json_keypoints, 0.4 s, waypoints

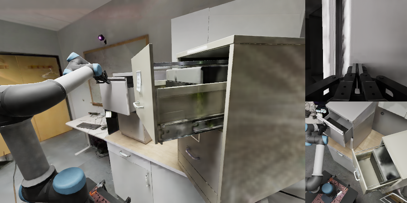R 480 279 613, 75 -19 -64, -64 5 -77, 1. Camera -163 -590 669, 80 55 -23, 55 -83 -6
{"arm": {"points": [389.9, 301.2, 689.4, 486.6, 278.4, 621.2, 473.0, 279.4, 604.9]}}

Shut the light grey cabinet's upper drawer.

{"arm": {"points": [418.1, 299.7, 688.3, 514.4, 276.9, 619.8, 501.5, 277.8, 604.2]}}
